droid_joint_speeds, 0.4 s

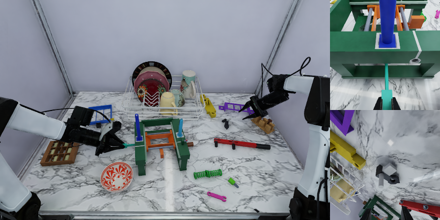R joints -10 125 99 -56 -38 47, 458 -373 91, 21 60 -77, -74 -41 -53, 34. L joints -18 96 37 4 52 46, 277 176 75, 12 -86 -50, -99 -15 1, 11. Camera -186 11 652, 77 -1 -64, 0 -100 2

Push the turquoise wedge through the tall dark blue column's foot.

[0.00, 0.00, 0.00, 0.00, 0.00, 0.00, 0.63, 0.01, 0.04, -0.01, 0.04, 0.07, -0.01, 1.00]
